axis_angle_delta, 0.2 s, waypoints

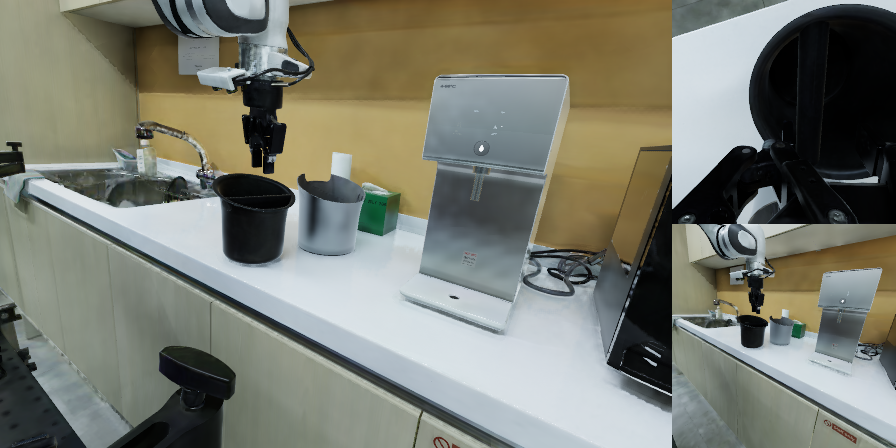R 548 11 203, 11 6 -99, 27 96 9, 50. Camera 64 -502 290, 80 53 -27, 57 -81 10

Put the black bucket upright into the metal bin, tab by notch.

position: -0.2 0.1 -1.1; rotation: -0.06 0.86 0.51 0.2; gripper: 5.0
